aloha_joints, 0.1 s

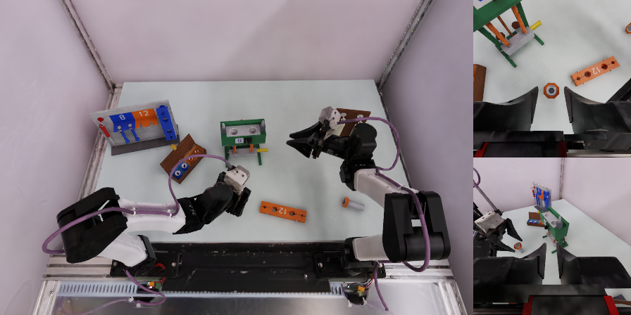R joints 3 79 33 46 -63 0, 324 -137 221, 41 91 0, 91 -41 0, 22. L joints -61 80 26 22 -20 -12, 211 25 75, 68 -54 -50, -62 -79 0, 56. Camera -179 16 960, 51 2 -86, 1 -100 -1
[-1.068, 1.404, 0.447, 0.391, -0.347, -0.211, 0.68, 0.059, 1.378, 0.569, 0.798, -1.094, -0.004, 0.27]

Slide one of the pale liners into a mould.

[-1.059, 1.405, 0.446, 0.399, -0.319, -0.192, 0.67, 0.059, 1.378, 0.569, 0.798, -1.094, -0.004, 0.26]
